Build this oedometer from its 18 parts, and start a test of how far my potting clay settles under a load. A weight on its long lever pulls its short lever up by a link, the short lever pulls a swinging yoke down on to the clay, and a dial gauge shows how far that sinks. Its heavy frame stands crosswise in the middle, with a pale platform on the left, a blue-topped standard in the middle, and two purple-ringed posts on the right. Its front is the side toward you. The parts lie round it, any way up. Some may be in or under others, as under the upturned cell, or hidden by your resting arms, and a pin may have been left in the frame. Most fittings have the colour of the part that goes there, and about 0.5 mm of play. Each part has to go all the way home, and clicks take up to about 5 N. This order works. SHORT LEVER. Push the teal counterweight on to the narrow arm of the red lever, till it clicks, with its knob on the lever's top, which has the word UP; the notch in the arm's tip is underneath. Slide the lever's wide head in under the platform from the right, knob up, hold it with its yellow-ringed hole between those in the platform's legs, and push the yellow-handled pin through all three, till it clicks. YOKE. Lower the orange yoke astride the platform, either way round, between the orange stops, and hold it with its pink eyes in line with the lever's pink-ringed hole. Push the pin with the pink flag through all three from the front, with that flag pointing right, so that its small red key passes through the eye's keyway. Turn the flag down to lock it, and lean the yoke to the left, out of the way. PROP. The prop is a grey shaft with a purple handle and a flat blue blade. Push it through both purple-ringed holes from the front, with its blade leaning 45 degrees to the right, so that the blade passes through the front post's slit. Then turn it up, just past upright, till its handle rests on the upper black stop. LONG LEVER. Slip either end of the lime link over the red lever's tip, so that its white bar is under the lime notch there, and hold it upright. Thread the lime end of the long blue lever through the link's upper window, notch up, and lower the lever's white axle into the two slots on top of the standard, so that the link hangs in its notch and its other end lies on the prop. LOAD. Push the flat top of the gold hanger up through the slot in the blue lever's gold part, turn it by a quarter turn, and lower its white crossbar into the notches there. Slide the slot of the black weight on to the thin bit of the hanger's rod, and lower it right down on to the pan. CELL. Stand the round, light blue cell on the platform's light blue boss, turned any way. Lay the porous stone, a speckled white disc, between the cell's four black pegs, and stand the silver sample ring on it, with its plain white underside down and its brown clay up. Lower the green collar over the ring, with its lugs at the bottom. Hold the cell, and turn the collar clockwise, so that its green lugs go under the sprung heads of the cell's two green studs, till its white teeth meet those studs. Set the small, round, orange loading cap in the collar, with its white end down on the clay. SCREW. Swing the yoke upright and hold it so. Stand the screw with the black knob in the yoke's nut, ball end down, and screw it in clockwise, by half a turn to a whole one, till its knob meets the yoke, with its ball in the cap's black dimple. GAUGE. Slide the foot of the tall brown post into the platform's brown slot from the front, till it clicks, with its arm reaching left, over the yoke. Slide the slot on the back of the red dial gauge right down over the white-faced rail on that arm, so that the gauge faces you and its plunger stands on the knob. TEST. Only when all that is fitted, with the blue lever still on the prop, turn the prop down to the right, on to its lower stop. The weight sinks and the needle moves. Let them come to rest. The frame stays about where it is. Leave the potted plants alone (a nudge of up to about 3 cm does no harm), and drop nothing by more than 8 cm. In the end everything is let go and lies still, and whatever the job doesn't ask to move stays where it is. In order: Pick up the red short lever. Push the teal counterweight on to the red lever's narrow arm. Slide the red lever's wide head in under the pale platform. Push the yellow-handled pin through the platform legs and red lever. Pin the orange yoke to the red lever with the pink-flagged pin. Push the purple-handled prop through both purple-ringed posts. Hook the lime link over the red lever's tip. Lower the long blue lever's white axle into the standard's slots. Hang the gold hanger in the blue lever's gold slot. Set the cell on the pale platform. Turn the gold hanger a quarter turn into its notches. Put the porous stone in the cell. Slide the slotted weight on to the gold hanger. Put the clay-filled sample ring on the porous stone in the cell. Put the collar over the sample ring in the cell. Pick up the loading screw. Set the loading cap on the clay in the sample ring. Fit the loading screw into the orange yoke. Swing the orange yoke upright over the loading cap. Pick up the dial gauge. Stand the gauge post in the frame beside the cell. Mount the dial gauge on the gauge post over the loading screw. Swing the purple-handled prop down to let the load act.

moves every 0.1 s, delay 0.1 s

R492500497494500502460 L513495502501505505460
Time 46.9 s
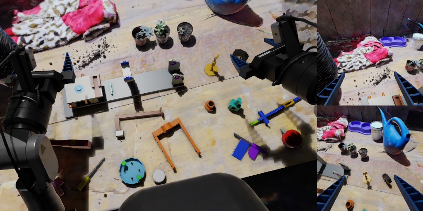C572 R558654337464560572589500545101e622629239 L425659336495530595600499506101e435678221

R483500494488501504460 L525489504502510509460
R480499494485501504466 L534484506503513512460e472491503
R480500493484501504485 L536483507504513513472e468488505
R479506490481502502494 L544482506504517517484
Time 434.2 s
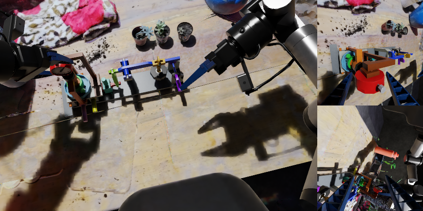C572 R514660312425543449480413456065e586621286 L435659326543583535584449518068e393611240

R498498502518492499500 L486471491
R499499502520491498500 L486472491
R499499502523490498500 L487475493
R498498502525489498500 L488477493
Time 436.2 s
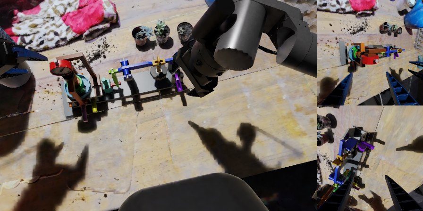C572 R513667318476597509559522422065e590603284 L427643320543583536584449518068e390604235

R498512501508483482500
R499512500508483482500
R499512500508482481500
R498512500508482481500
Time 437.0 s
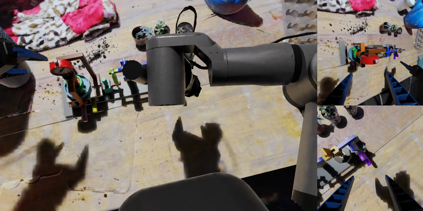C572 R513676319518593532593494464065e564602292 L427643320543583536584449518068e390604235

R500511499506485483500e467492500
R500511499506485482500e464490498
R500510502506486481500
R499511501506486481500
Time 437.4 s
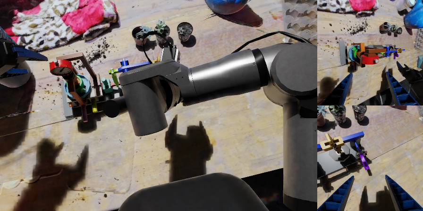C572 R513681319532583545595473482065e551600292 L427643320543583536584449518068e390604235

R500512501506486482500
R500512500505486482500e463501492
R500511500505487481500e462502490
R499509502506486481500
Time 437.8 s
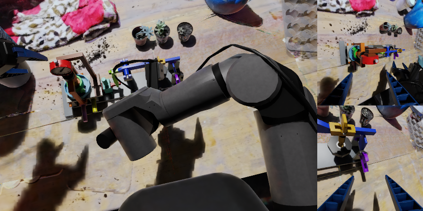C572 R514686319542569559587450497065e538603290 L427643320543583536584449518068e390604235

R500511501506486482500
R500512500505487482500
R501512500505488482500
R500510500504490486500
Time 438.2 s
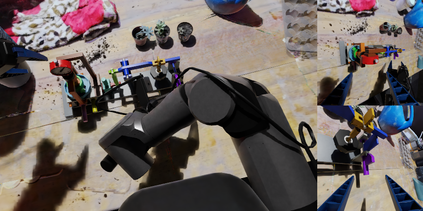C572 R513690320545552572571430507065e526608286 L427643320543583536584449518068e390604235

R500508499503492489500
R500506500503493490500e496520497
R500507500502493490500e498522498
R501508497500497495500
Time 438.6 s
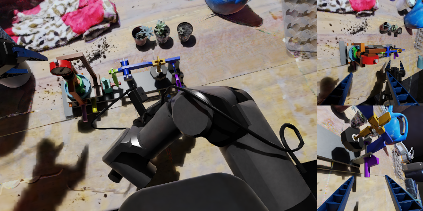C572 R513692321543541580557418511065e521615283 L427643320543583536584449518068e390604235

R500503498
hold
hold
R502502504501500500461
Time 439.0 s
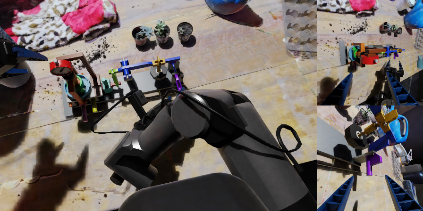C572 R514693321543540581554417512065e521617283 L427643320543583536584449518068e390604235

R504504508501499501461
R506506510500499501473
R506506508500500500492e514510506
R505505505e513512505
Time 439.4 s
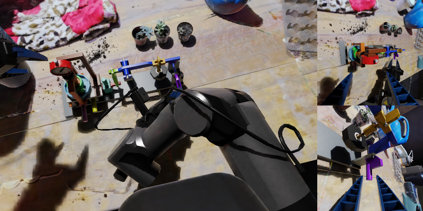C572 R515694324542539582555417511027e523618284 L427643320543583536584449518068e390604235

R505506503499501501495
R503504504499500501495
R502503505
R502502503e508508502
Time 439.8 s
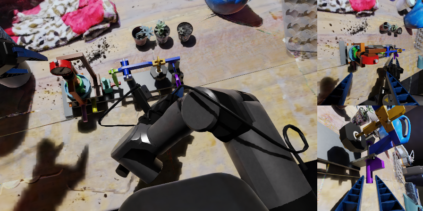C572 R516696326542540582555418512023e526621285 L427643320543583536584449518068e390604235

R503502504e510510503
R504505502
R502503502500501500478
R500501500500500500478
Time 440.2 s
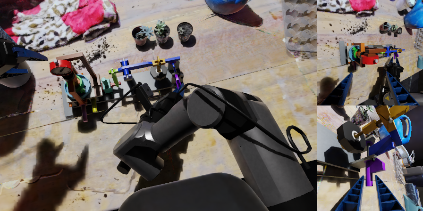C572 R517697328542540582555418512018e529623286 L427643320543583536584449518068e390604235

R500500500500500500487
R500500500500500500487
R500500500500500500487
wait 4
R500500500499500507490
R499501501497501514490
R499500501496501516490
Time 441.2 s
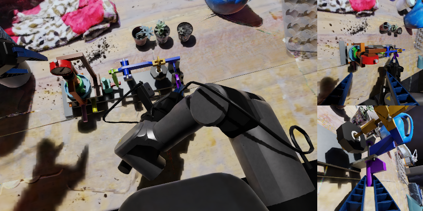C572 R517697328539543581561421513014e532622287 L427643320543583536584449518068e390604235

R500500500497500516490
R500500500497500517490e532493509
R499500500496500516490e534495507
R499500500496500517490
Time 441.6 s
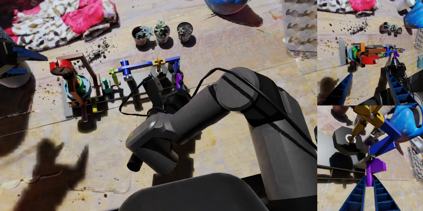C572 R516697328528555578577438516014e543617291 L427643320543583536584449518068e390604235

R499500500497500517490
R499500500497500516490
R499500500497500516490
R499500500497500517490e540504498
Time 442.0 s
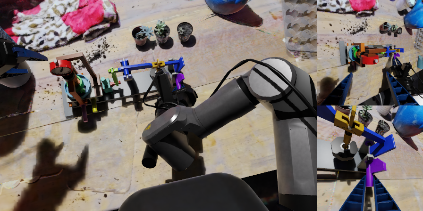C572 R516697328514564575589459519014e556615293 L427643320543583536584449518068e390604235

R499500500497500517490e542507495
R499500500496501517490
R499499500496501517490
R499499500497500517490
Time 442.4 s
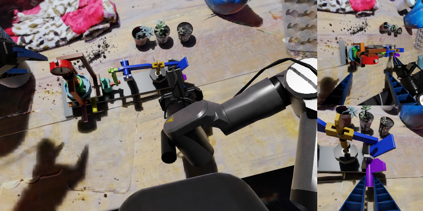C572 R516697327498570572596482520014e571616291 L427643320543583536584449518068e390604235

R500499500497500516490e537505487
R500499500497500516490e536505485
R499500500497500517490
R499499500497500517490
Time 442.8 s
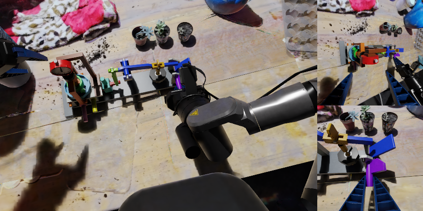C572 R515697327481571568598506521014e585616286 L427643320543583536584449518068e390604235

R499499500496500516490
R499499500496500516490
R499499500497500517490
R500499500497500515490
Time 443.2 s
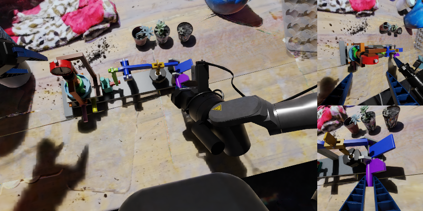C572 R515697327465568564593530520014e596616280 L427643320543583536584449518068e390604235

R500499500497500514490
R499499500498500513490
R500500500498500512490
R500499500498500512490
